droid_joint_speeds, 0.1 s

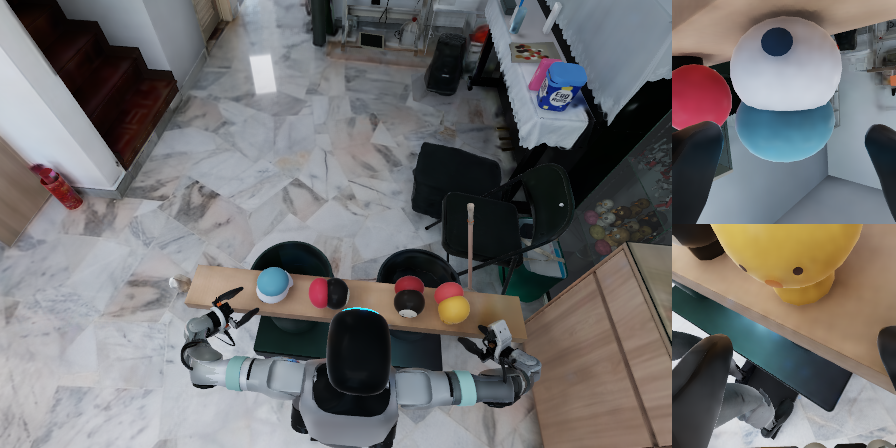R joints -17 -87 79 47 111 -30 78, 199 -362 841, 61 54 -58, 54 -82 -20, 75. L joints -8 87 -55 35 89 46 66, 239 308 874, 70 -62 -35, 69 72 10, 75. Camera -145 27 1869, 57 3 -82, 7 -100 1

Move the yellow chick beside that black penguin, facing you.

[0.48, 0.30, -0.47, -0.01, 0.00, -0.45, -0.16, 0.00, 0.00, 0.00, 0.00, 0.00, 0.00, 0.00, 0.00, 0.00]
